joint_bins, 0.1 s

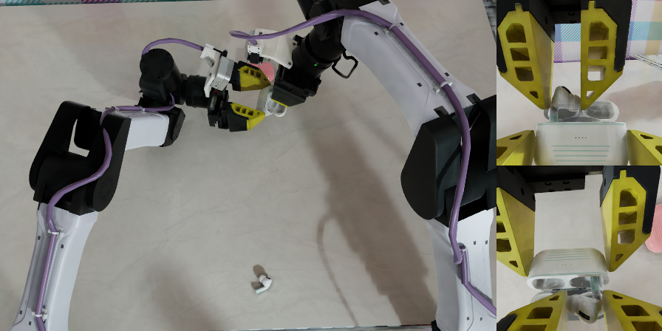R joints 21 132 124 -69 -21 -51, 446 -71 113, 7 42 -91, 97 -25 -4, 23. L joints -21 150 94 68 82 -13, 440 -39 90, -21 -98 3, -98 21 2, 59. Camera -10 -6 795, 42 -1 -91, -4 -100 -1

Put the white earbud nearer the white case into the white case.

128 129 129 128 128 128 55 128 128 128 128 128 128 127
